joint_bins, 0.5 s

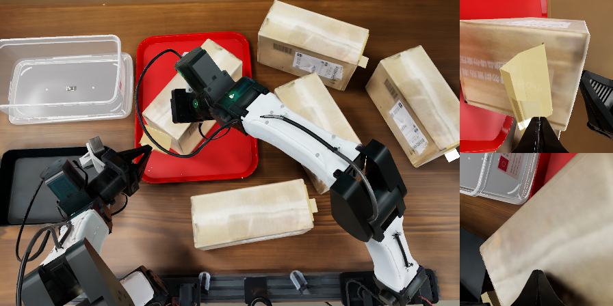R joints 44 126 108 -33 -12 39, 385 184 154, 28 58 -76, 25 -81 -53, 0. L joints 34 82 21 15 64 -51, 302 257 124, 74 -60 -30, 29 -12 95, 3. Camera 34 67 920, 30 1 -95, -4 -100 -2

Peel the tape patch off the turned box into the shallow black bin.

128 128 129 127 128 128 0 140 106 146 68 137 151 0
